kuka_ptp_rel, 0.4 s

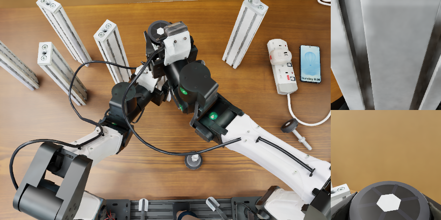R joints 45 87 64 22 24 1, 390 47 369, 93 37 0, 37 -93 -2, 57. L joints -23 92 32 48 13 3, 389 39 178, 78 -59 -19, -60 -80 -1, 60. Camera 28 32 911, 31 1 -95, -2 -100 -2

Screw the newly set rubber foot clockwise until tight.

R: PTP_REL {A1 1.84, A2 1.56, A3 1.42, A4 1.19, A5 4.55, A6 0.13}
R: GRIP(43.5)
L: PTP_REL {A1 0.41, A2 0.43, A3 -0.22, A4 1.05, A5 1.73, A6 0.66}
L: GRIP(43.7)
